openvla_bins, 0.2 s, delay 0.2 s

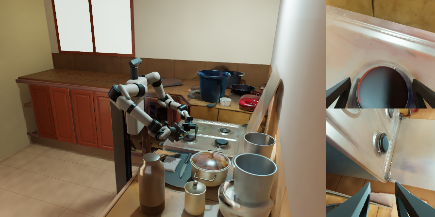R 124 158 1483, 74 21 63, 43 -88 -22, 32. L 188 196 1737, 0 78 -63, -100 0 -1, 78. Base. Camera 807, 0 -94 -34

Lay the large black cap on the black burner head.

128 128 128 128 128 128 91 124 121 126 127 128 131 224 128 128 128
